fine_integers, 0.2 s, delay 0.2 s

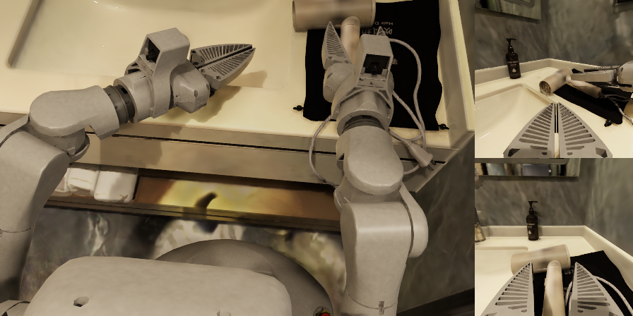R 561 -193 526, 96 -4 -27, -4 -100 0, 75. L 509 -9 516, 66 -70 -28, -72 -69 1, 2. Camera 21 -38 1111, 43 4 -90, 9 -100 0
56057,-19255,52623,24824,-443,18807,7458,50876,-888,51589,20129,-8536,15129,237

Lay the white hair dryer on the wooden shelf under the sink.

58234,-19480,49998,25307,-605,18045,7504,50869,-899,51592,20132,-8529,15144,225
